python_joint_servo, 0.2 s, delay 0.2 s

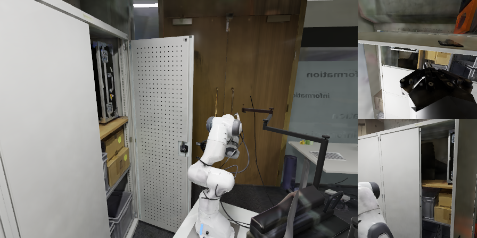R joints -90 31 0 -111 85 72 125, 285 -512 327, 94 26 21, 22 -1 -97, 0. Camera -284 891 915, 46 -86 -24, -88 -47 0
arm.servo_j([-1.567, 0.538, 0.008, -1.944, 1.485, 1.251, 2.174])
arm.gripper.move(0.000)

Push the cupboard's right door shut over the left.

arm.servo_j([-1.529, 0.740, 0.008, -1.621, 1.618, 1.316, 2.375])
